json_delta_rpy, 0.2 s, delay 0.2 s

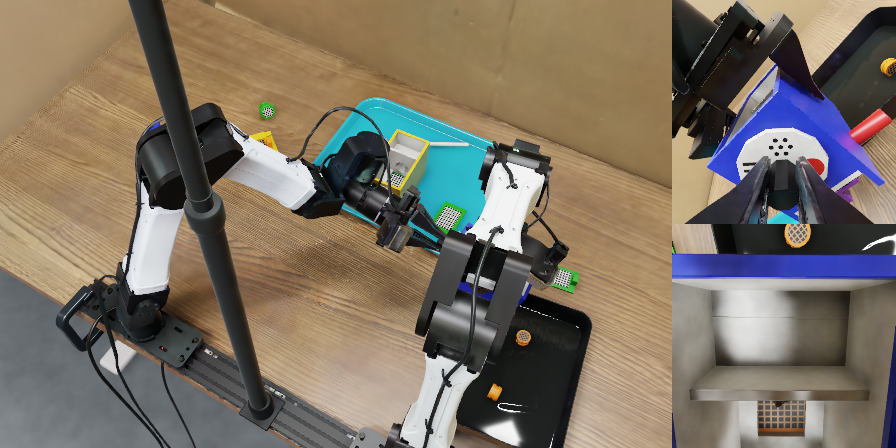R 327 -212 136, -2 -2 -100, -100 -1 2, 70. L 321 -129 164, 2 -97 -23, -70 15 -70, 16. Camera -259 -285 1067, 48 29 -83, 51 -86 -1

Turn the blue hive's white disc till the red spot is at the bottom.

{"right": {"grip": 0.32}, "left": {"position": {"x": 0.3, "y": -0.2, "z": 0.1}, "rotation": {"roll": 0.9, "pitch": -14.4, "yaw": -3.2}, "grip": 0.01}}
